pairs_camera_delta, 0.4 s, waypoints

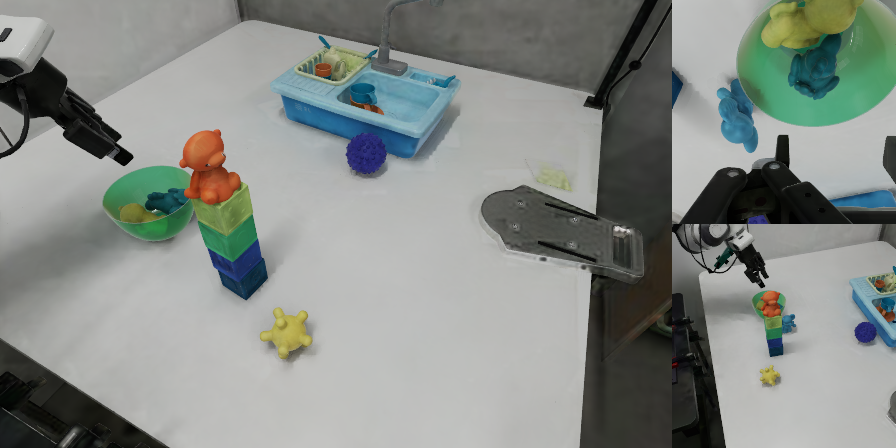R -337 -118 624, 38 42 82, -57 -60 57, 63. Camera 556, 1 -69 -72

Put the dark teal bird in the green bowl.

position x=+1 y=-1 z=+3 rotation rx=+0.2 ry=+0.2 rz=-0.1 grip=+1
